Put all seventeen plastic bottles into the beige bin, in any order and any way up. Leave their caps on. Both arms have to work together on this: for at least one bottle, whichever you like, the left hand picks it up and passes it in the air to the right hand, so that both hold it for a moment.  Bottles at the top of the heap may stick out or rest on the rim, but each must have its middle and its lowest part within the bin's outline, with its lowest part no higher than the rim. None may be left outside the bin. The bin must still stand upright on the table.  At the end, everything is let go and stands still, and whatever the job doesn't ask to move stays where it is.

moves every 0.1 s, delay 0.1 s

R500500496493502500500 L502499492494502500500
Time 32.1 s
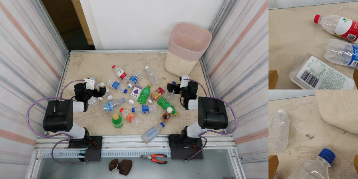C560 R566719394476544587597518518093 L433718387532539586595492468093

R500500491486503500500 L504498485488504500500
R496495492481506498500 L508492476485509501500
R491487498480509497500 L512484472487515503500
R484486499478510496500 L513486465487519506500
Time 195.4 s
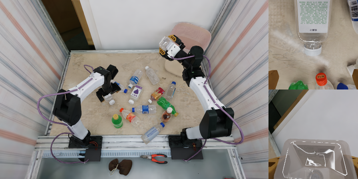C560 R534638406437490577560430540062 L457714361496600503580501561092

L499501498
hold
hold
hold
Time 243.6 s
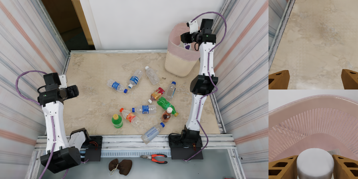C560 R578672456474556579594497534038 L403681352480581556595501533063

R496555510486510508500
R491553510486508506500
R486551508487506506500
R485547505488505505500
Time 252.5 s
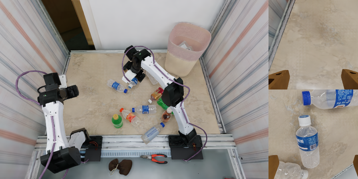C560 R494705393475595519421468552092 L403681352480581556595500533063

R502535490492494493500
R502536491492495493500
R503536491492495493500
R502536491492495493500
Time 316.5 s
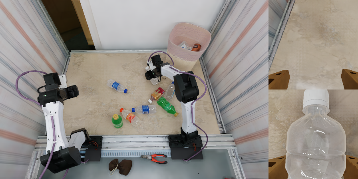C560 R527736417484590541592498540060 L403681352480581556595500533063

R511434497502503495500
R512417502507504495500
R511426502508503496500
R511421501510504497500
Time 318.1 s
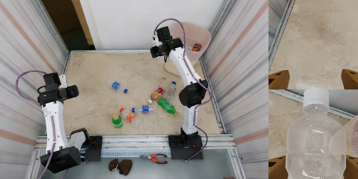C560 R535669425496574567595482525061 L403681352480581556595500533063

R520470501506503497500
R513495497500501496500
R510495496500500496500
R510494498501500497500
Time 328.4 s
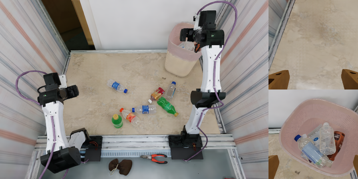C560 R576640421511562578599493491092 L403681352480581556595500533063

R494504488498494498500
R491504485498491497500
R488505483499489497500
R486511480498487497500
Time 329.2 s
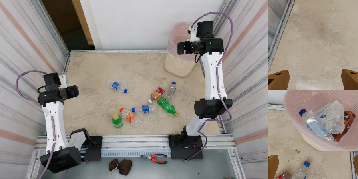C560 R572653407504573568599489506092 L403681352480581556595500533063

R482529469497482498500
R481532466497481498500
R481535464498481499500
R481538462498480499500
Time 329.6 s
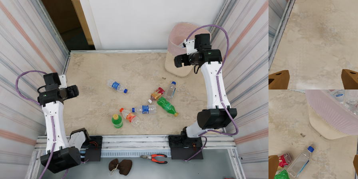C560 R568665394496579561597488521092 L403681352480581556595500533063

R481541461498480500500
R481543461498480500500
R481544460498481501500
R482545460498481501500
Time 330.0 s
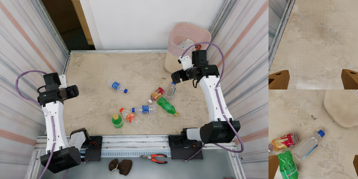C560 R564681378488584553592490537092 L403681352480581556595500533063

R483546460499482502500
R484545461499482502500
R484544463499483503500
R485541466499484503500
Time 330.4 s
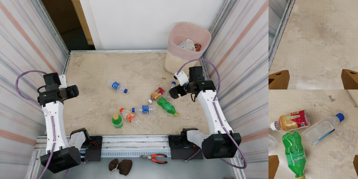C560 R560696363480587546586493550092 L403681352480581556595500533063

R486539469499485504500
R487536471499486504500
R488531475500487504500
R489526479500489503500
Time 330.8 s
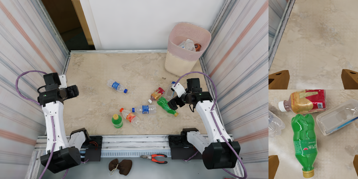C560 R558709352474588540580496560092 L403681352480581556595500533063

R490520484501491503500
R492514490501493503500
R493509494501494503500
R494506497500495503500
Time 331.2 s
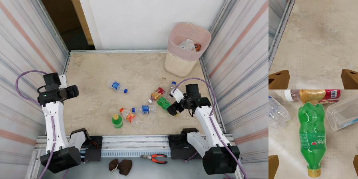C560 R557714347471588538576497564092 L403681352480581556595500533063

R494505497500496503500
R495505497500497503500
R495505497499497502500
R495506496499497502500
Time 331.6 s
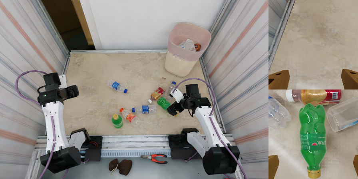C560 R556714347470587539576497565092 L403681352480581556595500533063

R496505497499497502500
R497504497
R498501499
hold
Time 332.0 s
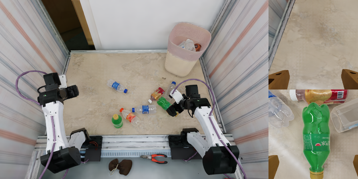C560 R555715346468587537574498567092 L403681352480581556595500533063

hold
hold
hold
R498509512504500500500
R495518524508500500500
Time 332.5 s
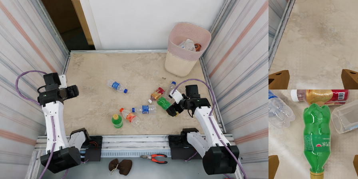C560 R555715346467587538574498568092 L403681352480581556595500533063

R495517525508500500500
R494519522506500499500
R494520520505501499500
R494522515503502499500
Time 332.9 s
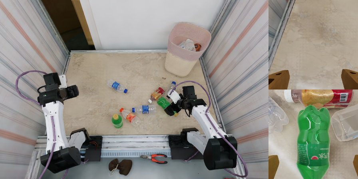C560 R553723350466585539572496570092 L403681352480581556595500533063

R496523513502503499500
R497519513502504499500
R498516513502504499500
R500516509500505498500
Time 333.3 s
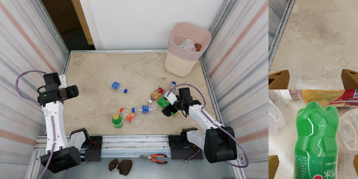C560 R550731352464585538570498571092 L403681352480581556595500533063

R501516504499505497500
R503511503499504497495
R504506503500504497495
R505502505500504498492
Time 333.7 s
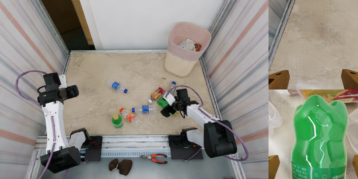C560 R549735352464586537571499571089 L403681352480581556595500533063

R505502504500504498492
R505503503499504498492
R505503502499504498492
R505502502499504498492
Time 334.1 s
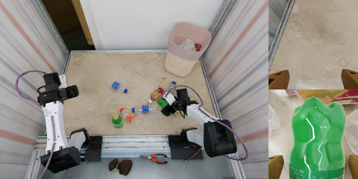C560 R549735352465586538571498570078 L403681352480581556595500533063

R504501502500503498492
R502500501500502499492
R501500501500501499492
R500500500500500500492
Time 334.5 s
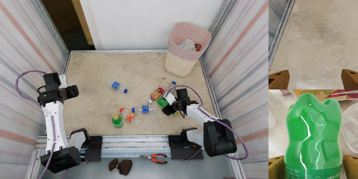C560 R550736353468587538573498568066 L403681352480581556595500533063

R499500500500499500492
R499500500500499500492
R499499500500499500492
R499500500500499500495
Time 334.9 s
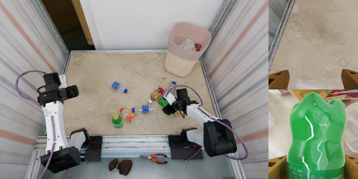C560 R550736353468587538574497568060 L403681352480581556595500533063

R499500500500499500506
hold
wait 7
R501492490495500499500
R502485480490500498500
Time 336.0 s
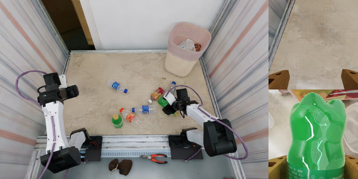C560 R550736353468587538573497568060 L403681352480581556595500533063

R503471480492501496500
R505460483496503495500
R504448487502506494500
R504442488505509494500
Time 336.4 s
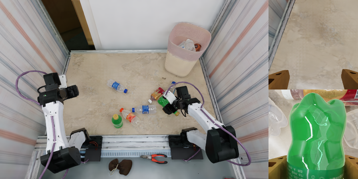C560 R549727351469588536572497569060 L403681352480581556595500533063

R507438498507511495500
R512437508508514496500
R518442522507515496500
R519447529507515495500
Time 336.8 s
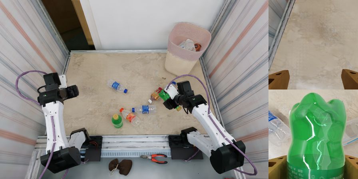C560 R549706354474583549576486564060 L403681352480581556595500533063

R522452536506514495500
R525454539506514494500
R527454541507514494500
R526451541509513495500
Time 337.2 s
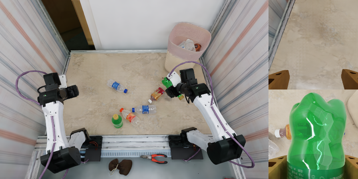C560 R552690368482580557581479555060 L403681352480581556595500533063

R526451542509513495500
R527453542508513494500
R527455543508512494500
R528456544509512494500
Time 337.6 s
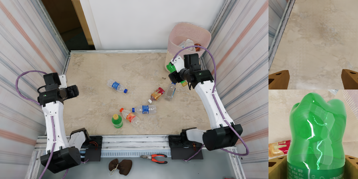C560 R557675384491574566586472544060 L403681352480581556595500533063

R527459542509511495500
R523461541509509496500
R518473525506507497500
R514484510503505498500
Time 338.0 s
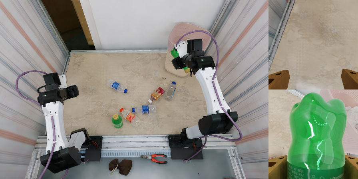C560 R562663400498568573588466534060 L403681352480581556595500533063

R512492499501504498500
R511493498501504498500
R511492498502503498500
R510492499502503498500
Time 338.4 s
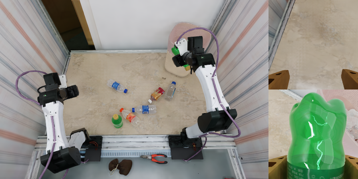C560 R563662401499568573588466533060 L403681352480581556595500533063

R509492498502503499500
R505493498
R503495498
R501496498
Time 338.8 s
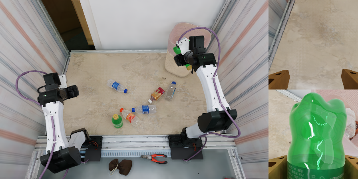C560 R565661402502567574588464530060 L403681352480581556595500533063

R500496498
R500496498
R500497498
R500497498
R500497498
R500498499
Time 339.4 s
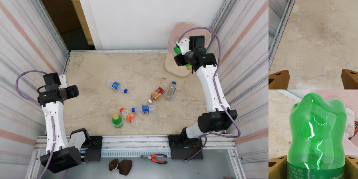C560 R565661401502567574588464530060 L403681352480581556595500533063

hold
hold
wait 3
R504493510500501500500
R509485520502503500500
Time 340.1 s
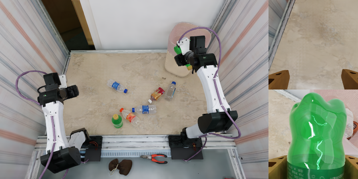C560 R566660401502566575588464530060 L403681352480581556595500533063

R514475537505504500500
R516478550505505499500
R517488551504505499500
R517496548503505499500
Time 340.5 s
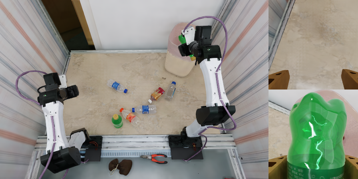C560 R570647412505558581590462521060 L403681352480581556595500533063

R517499543502505499500
R512500533501504499500
R513503533502504499500
R516508535502505499500
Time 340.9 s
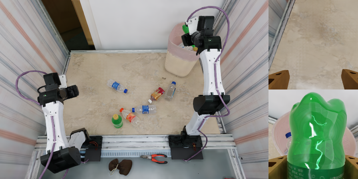C560 R575642424509553584591461515060 L403681352480581556595500533063

R521508544504506499500
R518510540504505499500
R519514541504506500500
R521514542506506500500
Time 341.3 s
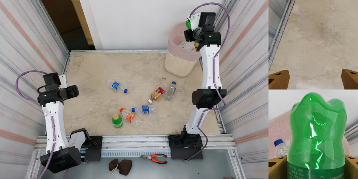C560 R581643433514551585591460509060 L403681352480581556595500533063

R525511548509508500500
R520511539508507500500
R520517536507507501500
R521522534507508502500
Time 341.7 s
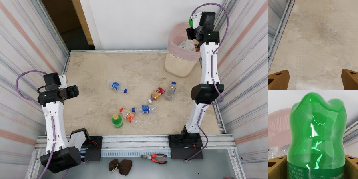C560 R588646442519548586591459503060 L403681352480581556595500533063

R521525533506507502500
R523540532503508503500
R522548530501508503500
R519550524500507503500
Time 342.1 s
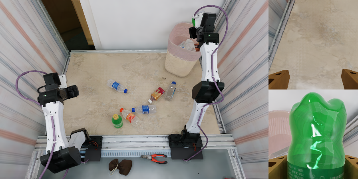C560 R595652447525545586592460495060 L403681352480581556595500533063

R517547519500507503500
R514547512498506503500
R511544505497505503500
R507528504499504502526
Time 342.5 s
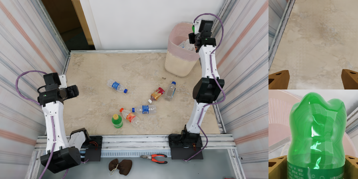C560 R598665449527550582592462493060 L403681352480581556595500533063

R504512504502503502526
R502496505505502501515
R501495504505502501500
R496493498499502502500
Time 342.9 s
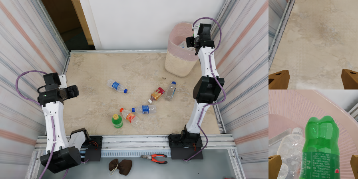C560 R599671448528553580592462493085 L403681352480581556595500533063

R491490493495502503500
R482476484493501507500
R475474479492500511500
R467479472492500515500
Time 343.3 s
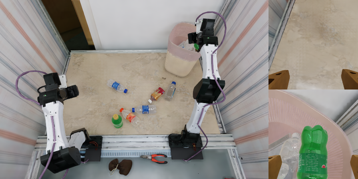C560 R599657445528551581593465490085 L403681352480581556595500533063

R461487469491500517500
R461502468489499517508
R463505468490499516508
R467512470489498515500
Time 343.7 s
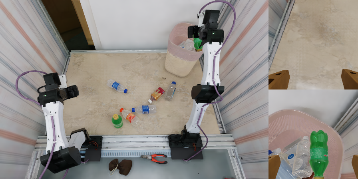C560 R590643436523553582596476488090 L403681352480581556595500533063

R473506473492499512500
R469490467497499512500
R463477462501499514500
R468482470501498512500
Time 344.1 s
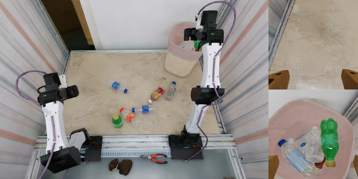C560 R583643428518559578598485489092 L403681352480581556595500533063

R478492482500498509500
R488508495497499506500
R491518502494499504500
R491519503494498503500
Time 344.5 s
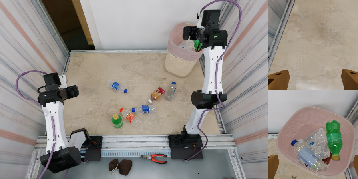C560 R579634421515556582599491488092 L403681352480581556595500533063

R491516503495498503500
R491514504496498502500
R493512504497498501500
R496509504
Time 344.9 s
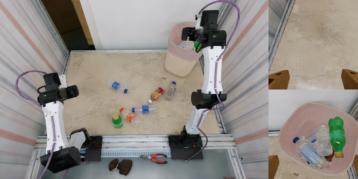C560 R577637420513559580599493489092 L403681352480581556595500533063

R499506503
R500500503
R500500503
R501499502
R501499502
R501500502
R501499502
R500499502
R500499502
R501499502
R500498502
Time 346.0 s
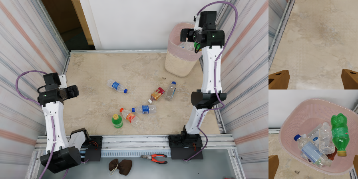C560 R576639421512561579599493490092 L403681352480581556595500533063

R501498502
R490507494496497501500
R480515485491494501500
R474520480488492501500
R468526473485490501500
R467528468484490501500
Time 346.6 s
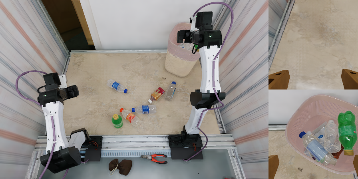C560 R570643420507564576600494496092 L403681352480581556595500533063

R468525464484490500500
R468517460486490500500
R469509457488489501500
R469510456488489501500
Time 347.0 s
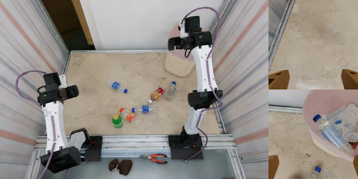C560 R559654415500575566600494507092 L403681352480581556595500533063

R469512456487489501500
R468514456486489501500
R469515457486489501500
R470516456486490501500
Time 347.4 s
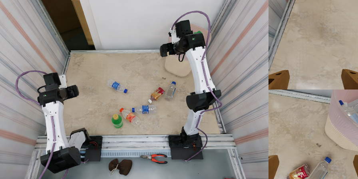C560 R547660407492582557598496520092 L403681352480581556595500533063

R471516456486490500500
R471514456486490501500
R472512456487490501500
R473514457486491501500
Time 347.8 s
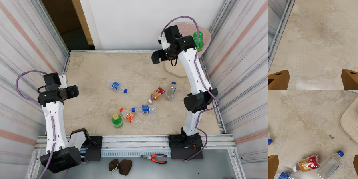C560 R535667399485588546595499532092 L403681352480581556595500533063

R474516457485491501500
R473516457485491501500
R473519458484491501500
R473522459483491500500
